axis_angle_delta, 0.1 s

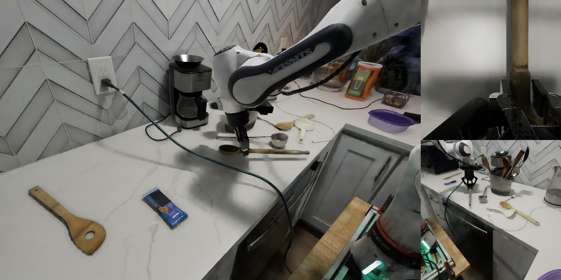R 457 128 42, -21 -23 -95, -83 55 5, 22. Camera 77 617 468, 64 -55 -54, -62 -78 6

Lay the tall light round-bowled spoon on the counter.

position: 1.0 -0.1 -1.7; rotation: -0.75 -0.55 -0.36 3.6; gripper: 0.0
